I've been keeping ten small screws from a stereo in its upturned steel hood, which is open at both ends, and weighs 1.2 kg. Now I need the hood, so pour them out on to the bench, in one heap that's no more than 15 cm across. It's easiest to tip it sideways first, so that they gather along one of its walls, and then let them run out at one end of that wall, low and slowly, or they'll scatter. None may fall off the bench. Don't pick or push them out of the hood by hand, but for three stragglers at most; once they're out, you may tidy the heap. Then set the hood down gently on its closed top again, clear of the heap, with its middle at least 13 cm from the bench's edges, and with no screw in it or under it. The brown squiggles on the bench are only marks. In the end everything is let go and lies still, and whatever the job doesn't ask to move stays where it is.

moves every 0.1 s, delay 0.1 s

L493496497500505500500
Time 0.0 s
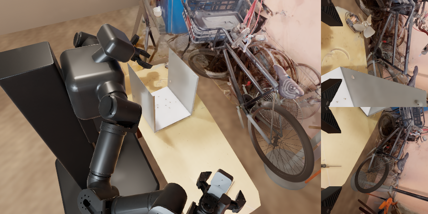C550 R560701330547560565581500441108e451691310 L488737541580559511516496401108e371718488

L486491494500510500500
L477489493501513500500
L473487490501516500500
L472488489502517501500e472473512
L473487488502518501500e476474512
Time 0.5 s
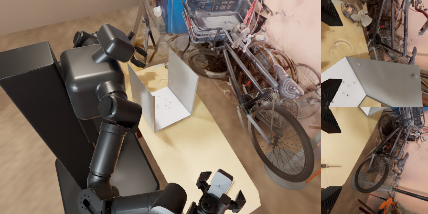C550 R560701330547560565581500441108e451691310 L478730534581558489489497401108e363711492

L473489485501518501500
L474489485501517500500
L476489482501518500500
L477489481501518500500
L478490479501518500500
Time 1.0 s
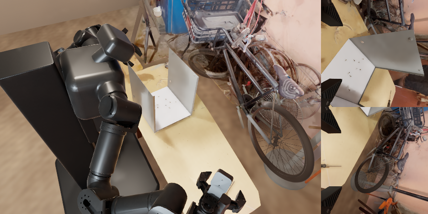C550 R560701330547560565581500441108e451691310 L465724524572558462455498411108e355702496

L479491478501517500500
L480491476501518500500
L481491475501518500500
L483492475501517500500
L486494478501514500500e492482511
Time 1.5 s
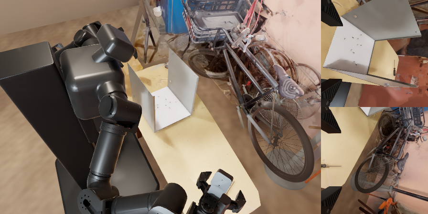C550 R560701330547560565581500441108e451691310 L455719510556558442428499430108e352696499

L490495481500511500500e491479512
L493499490500506501500
L495499492500505501500
L495498490501506500500
L495497489501506499500e495484508
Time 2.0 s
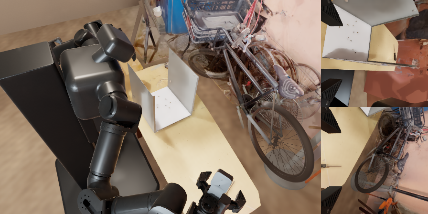C550 R560701330547560565581500441108e451691310 L451717504548559435419500441108e350690503

L496498491500505500500e494481509
L495500494500504501500
L497500494500503500500
L497499494500503500500
L497499494500504500500e497487507
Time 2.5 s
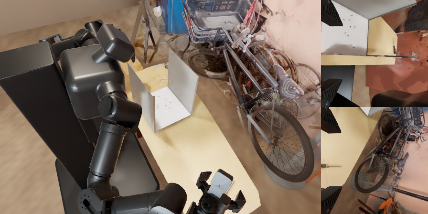C550 R560701330547560565581500441108e451691310 L449717500543559432416500446108e348686505

L497499494500504500500e497484509
L497500497
hold
hold
hold
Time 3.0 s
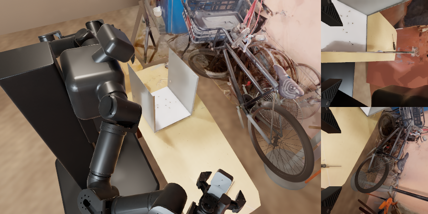C550 R560701330547560565581500441108e452692310 L449716499541559430414500449108e348682507

hold
R501502502e501501501
R502506507503498500500e503505503
R505512515505496500500e507510505
R507519522508495501500e511515508
R509523531510493501500e514519512
R511526540512491501500e518523515
R513527551513490501500e522525518
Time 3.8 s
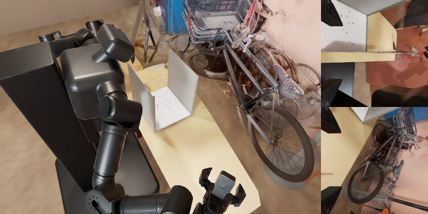C550 R564710343539550577587508451108e458699315 L449716499541559430414500449108e348682507

R513527560514488501500e525525521
R512525569514485501500e529525524
R510522576514484500500e532524527
R508517583513483499500e533522529
R503514588512481499500e536518531
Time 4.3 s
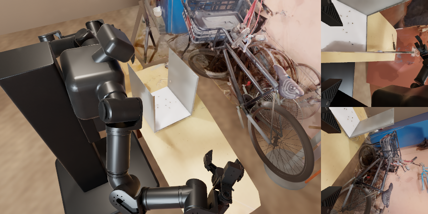C550 R570723378516530594596517478108e472710327 L449716499541559430414500449108e348682507

R499508591511480498500e537515533
R494504591510479497500e537511534
R489500588508479496500e537507534
R485498583506480496500e535504533
R481496577504480495500e534500532
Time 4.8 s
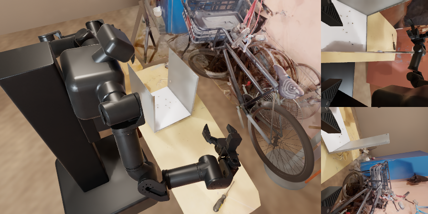C550 R566725422482515597598512516108e489716342 L449716499541559430414500449108e348682507

R479496569503481495500e532497530
R479495560502483495500e528495527
R479496550501485495500e524494524
R481497540500487495500e521494520
R484499531499489495500e517494517
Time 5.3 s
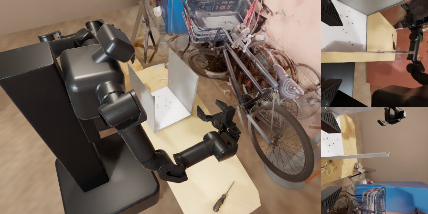C550 R555723451457515589590503543108e502714355 L449716499541559430414500449108e348682507

R488499522499492496500e513495513
R493499513500495498500e507497508
R497500505e503498503
hold
hold
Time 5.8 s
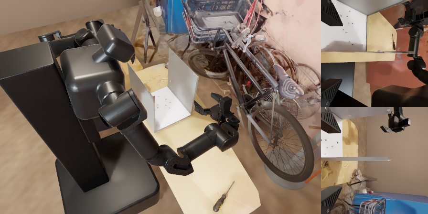C550 R552723457451517585586500550108e506713359 L449716499541559430414500449108e348682507

hold
hold
R497501504500500500483 L502504496500500500483
R495502508500500500483 L505508492500500500483
R493502511500500500486 L505510490500501500486
R492502511500500501494e501498496 L505510490500501500494
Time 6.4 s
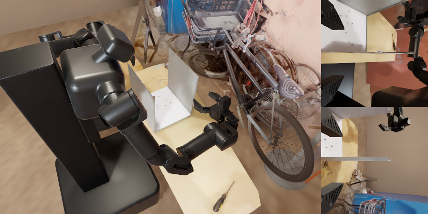C550 R551724459451518585587500550092e506713359 L450719496541559430414500449092e348683507

R492502511e503497494 L505510490
R493504509 L505510490
R494502509 L505509490
R495501508 L504507492
R494501509500500499470 L503507493500500501471
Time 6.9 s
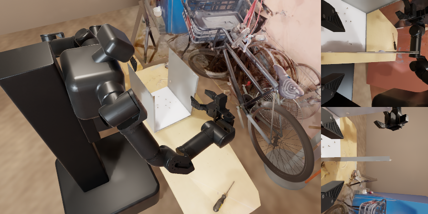C550 R548725464451517585587500550091e506713359 L453723492541559430413500450091e348683508

R494502509500500500470 L504507493500500501471
R494502509500500500477 L503506493500500500477
R495502508500500500492e502498499 L503505493500500500491
R495501507e502498498 L503505494e501498504
R496502505 L502505495
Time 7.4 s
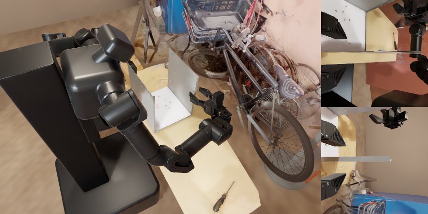C550 R545725468451517585587500550062e506713360 L455726489541559430414500450062e349683509

R497502505 L501505495
R497501506 L502504496
R497500506 L502504496
R497500505 L502504497
R497500505 L501503497
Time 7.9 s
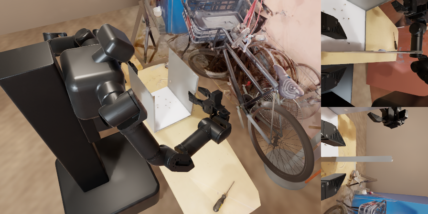C550 R544726470451517585587500550062e506713360 L456728487541559430414500450062e349683511

R497501505 L501503497
R497501505 L502503497
R497500505 L502503497
R497500504 L502503497
R497500504 L501504497
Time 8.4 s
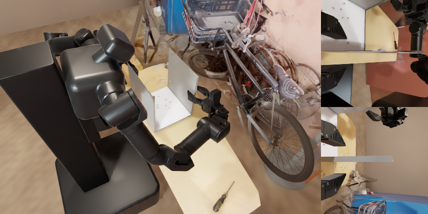C550 R543726472451517585587500550062e506714361 L457729485541559430414500450062e350683511

R497501505 L501504497
R497501505 L502503497
R497501504 L502503497
R498500503500500500460 L501502499500500500460
R499500502500500500460 L500501500500500500460
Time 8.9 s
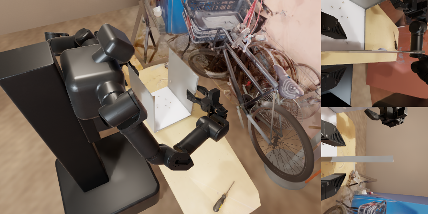C550 R542727473451517585587500550053e506714362 L458730484541559430414500450053e350683512

R499500501500500500460 L500501500500500500460
R499500501500500500466 L500501500500500500466
R499500501500500500478 L500501501500500501478
R500500501500500500491 L500500501500500500491
hold
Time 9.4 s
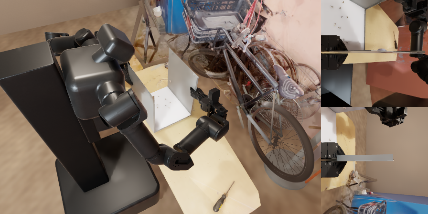C550 R542727473451517585587500550003e506714362 L458730484540559430413500450003e350683512

hold
hold
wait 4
R500495498 L501497499
R501489496501501498498 L502495498501501498498
R502484494502501497498 L503492498502501497498
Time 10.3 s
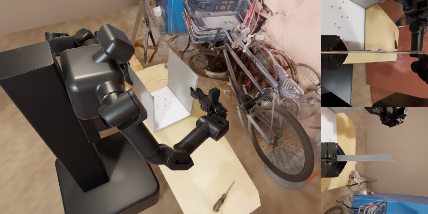C550 R542726473451518585587500550003e505714361 L457730484540559430413500450003e350683512

R502485495502501498498 L504492498
R504486494502501497498 L505494497501501497498
R505485493503501497498 L507495497501501496498
R506482491503502496498 L509495496502502495498
R506482491503502496498 L509494496502502495498
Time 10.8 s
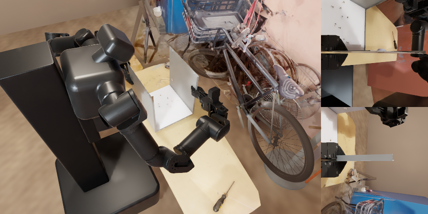C550 R543721470454519587588494548003e505713358 L459728483542559431412506452003e351684512

R506482491503501496498 L509494496502501495498
R506483491503501496498 L508495496502501496498
R505485492503501497498 L508495496501501496498
R506485492503502496498 L509497497502502495498
R507484491504502495498 L511498497502502495498
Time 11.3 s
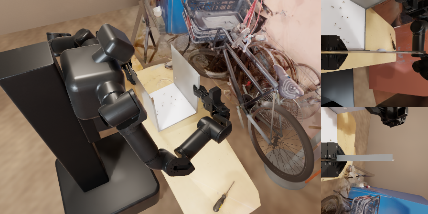C550 R546715466457518588588487546003e505712354 L463728481544559432412513455003e352685514

R508484490504502495498 L512498496502502495498
R507485490503502495498 L512498496501502495498
R507484490503502495498 L512498496501502494498
R507484490504502495498 L512498496502502494498
R506486492503501496498 L510497497501501496498
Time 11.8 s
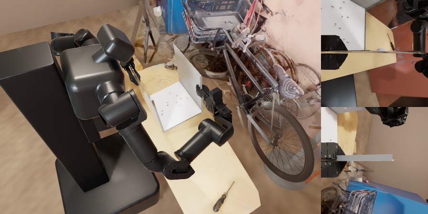C550 R549710462461518590588478542003e504712351 L468729480546558433412522458003e355687518

R506486492503501496498 L510498497501501495498
R506485490503502495498 L512499497502502494498
R506485489503502495498 L512499496502502494498
R505486491503502495498 L511499497501502495498
R505488492503501496498 L510499498501502495498
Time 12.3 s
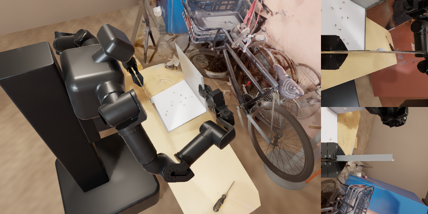C550 R552706458465518592587471539003e504711348 L472730479548557433412529462003e358688521

R504488492503501496498 L510498498501501495498
R504488492503501496498 L509498497501501496498
R503489494502501497498 L507497497501501497498
R502490494502501497498 L506497498500501497498
R501490494502501497498 L506499498500501496498
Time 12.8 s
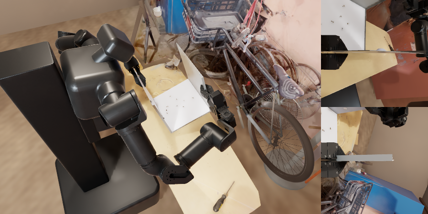C550 R553704455468517593587466536003e503711346 L476731479550556434413534464003e361689523

R500490494503501497498 L505499498501501496498
R500490494503501497498 L505497498501501496498
R500490495502501497498 L505497498500501497498
R501490495502501497498 L505497498500501497498
R500490496502501497498 L505497498500501497498
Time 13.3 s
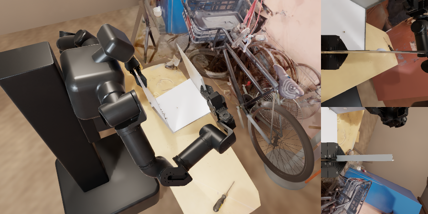C550 R553702453470517594586461534003e501711345 L477732478551555434414538466003e362690524

R500490496502500497498 L505497498500501497498
R500490496502500497498 L505497498500501497498
R500490495502501497498 L504497498500501497498
R499490495502501497498 L504497498500501497498
R500490495502500497498 L504497498501501497498
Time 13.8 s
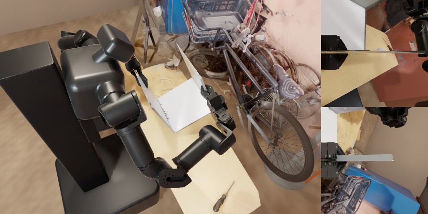C550 R553701452472517594585458533003e500711343 L478733478552554434415542468003e363691525

R500490496502500497498 L505498498501501496498
R500491495502501497498 L504498498500501497498
R500492496 L503497498
R500493498 L502496499
R500492499 L502496499
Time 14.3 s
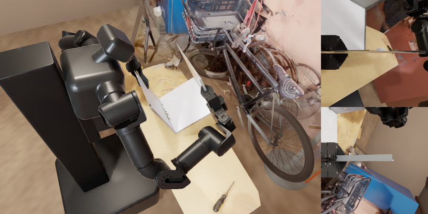C550 R553700451473517595584456532003e500711342 L479733478552553434416544469003e364691526

R500493499 L502496499
R500493499 L502496499
R500493499 L501496499
R500494499 L501497499
R500496499 L501498499
R500497499 L500498499
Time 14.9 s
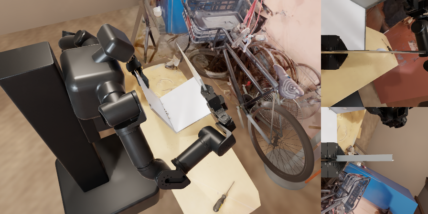C550 R553699450473516595584455531003e500711342 L480733478553553434416545469003e364691526

R500498500
hold
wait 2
R498497505499500499498 L499500502498500499498
R497494509497500499498 L498500505497500498498
R496493512496500499498 L498501507496500499498
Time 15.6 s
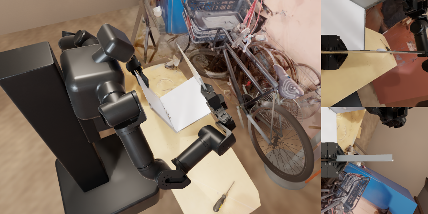C550 R553697452473518595583455532003e501710342 L479732479553550432417545468003e364691525

R496493512496500499498 L498501507496500499498
R496493512496500498498 L498501507496499498498
R496493513496500498498 L498501507496499498498
R496493513495500499498 L498501507496500499498
R498495509496500499498 L499501506
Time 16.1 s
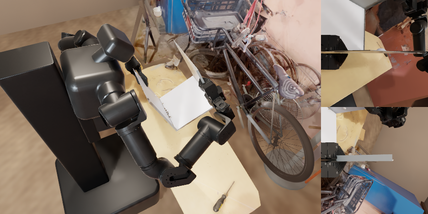C550 R550693458474526593582455536003e505707342 L478732482555544428418545464003e364693524

R497495509497500498498 L499502506498500499498
R496497511496500499498 L498503507497500499498
R496496513496500499498 L498503507497500499498
R496495513496500498498 L498502507497500499498
R496495513496500498498 L498502507496500499498
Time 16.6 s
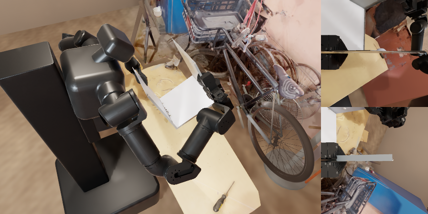C550 R548690463474532591581456538003e509705344 L477732484556538426419544462003e364694523

R496495513496500498498 L498503507496500499498
R495495513496500498498 L498502507496500499498
R496495510497500499498 L498501506
R497496510497500498498 L499502506498500499498
R496496512496500498498 L498503507497500499498
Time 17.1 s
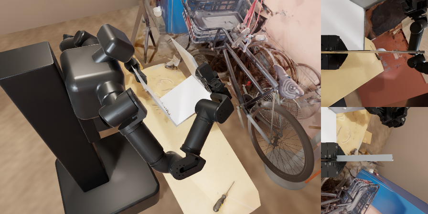C550 R546688469475538589580456541003e514702348 L476733487556532424420544459003e366696523

R495496514495500498498 L498503507496500499498
R497497510497500499498 L499503505
R497497509497500499498 L499502505498500499498
R496497511496501499498 L498502506497500499498
R496496511497500498498 L498502506497500499498
